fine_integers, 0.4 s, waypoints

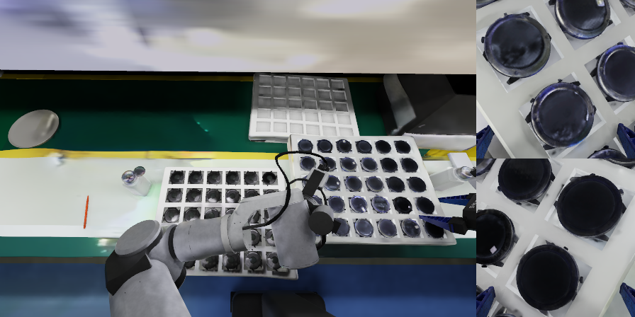R 292 -371 136, 35 46 -82, 53 -82 -23, 103. L 295 -16 136, 34 -46 -82, -54 -81 23, 103. Camera 152 199 740, 44 -1 -90, 0 -100 1
29194,-37065,13614,-25975,-6661,-6743,10340,29498,-1563,13553,25984,-6942,6599,10340

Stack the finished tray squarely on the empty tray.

34318,-31743,14352,-24938,-6293,-8107,10327,34564,-408,14985,24543,-6778,8113,10340
